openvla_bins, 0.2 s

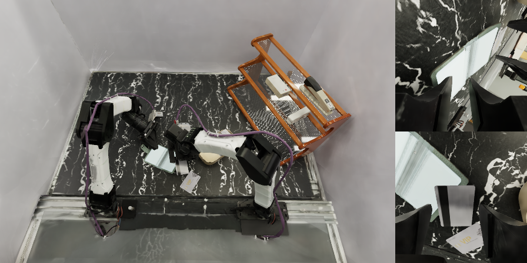R -70 119 967, -23 21 95, 96 -10 25, 66. L -194 66 1010, 71 61 37, 58 -20 -79, 22. Camera 931, 1 -51 -86

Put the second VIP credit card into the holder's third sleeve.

128 129 130 128 128 128 184 128 128 128 128 128 128 60
